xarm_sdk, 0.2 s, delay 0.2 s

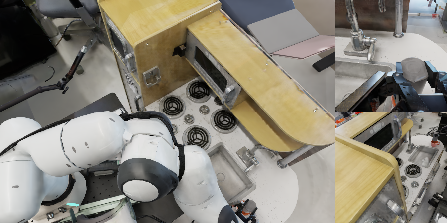R 556 -385 121, 91 19 -38, 21 -98 1, 37. Camera 231 -318 1149, 23 38 -90, 86 -51 0
arm.set_servo_cartesian([555.5, -384.9, 120.7, 179.1, -67.8, 13.0])
arm.set_gripper_position(357)

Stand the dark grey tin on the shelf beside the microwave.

arm.set_servo_cartesian([546.9, -380.3, 120.9, 180.1, -65.7, 12.9])
arm.set_gripper_position(4)
